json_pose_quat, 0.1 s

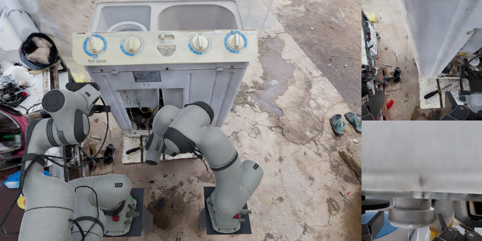R 516 60 196, 96 -11 -24, 11 99 0, 78. L 348 327 543, 48 0 -88, -1 -100 0, 88. Camera -175 -41 1361, 49 -1 -87, -2 -100 0
{"right": {"position": [0.516, 0.060, 0.196], "rotation": [0.615, 0.044, 0.787, -0.036], "gripper": 0.078}, "left": {"position": [0.348, 0.327, 0.543], "rotation": [0.001, 0.969, -0.005, 0.245], "gripper": 0.088}}

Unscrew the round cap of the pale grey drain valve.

{"right": {"position": [0.520, 0.061, 0.193], "rotation": [0.614, 0.044, 0.787, -0.036], "gripper": 0.074}}
